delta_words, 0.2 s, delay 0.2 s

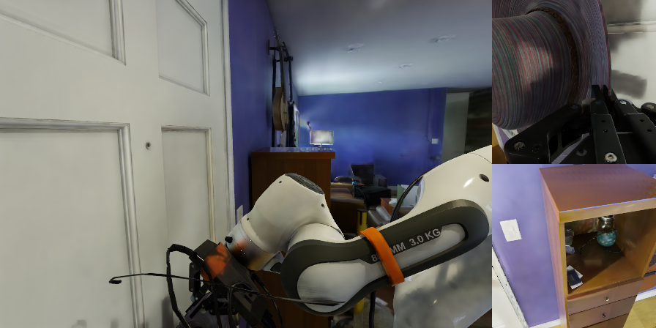R -114 351 459, -63 77 13, -71 -63 31, 7. Camera 100, 0 13 99, 100 3 0

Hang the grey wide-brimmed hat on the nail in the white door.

R left 35 up 1 away 7 tipaway 2 tipright 1 close 7
